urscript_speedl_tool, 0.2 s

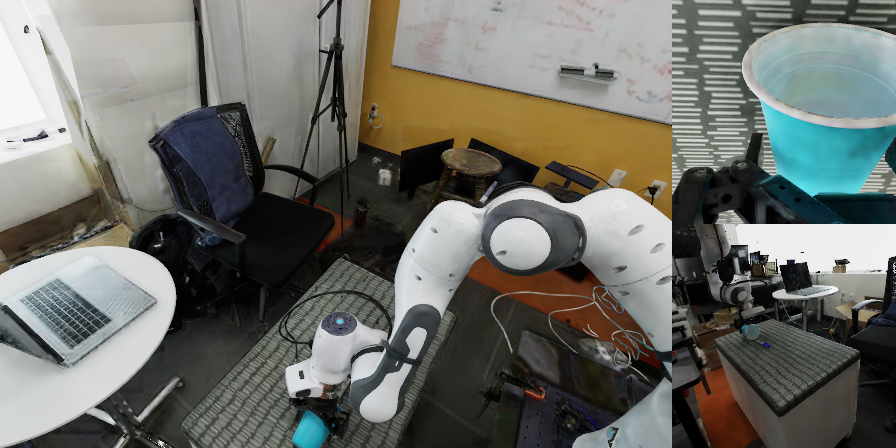R 4 912 343, -12 97 -20, 85 0 -53, 88. Camera 951, 4 62 78, 100 -6 0

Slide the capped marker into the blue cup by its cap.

speedl(in_tool([-0.001, -0.001, -0.047, 0.00, 0.00, 0.00]), a=5)
rq_move(1)
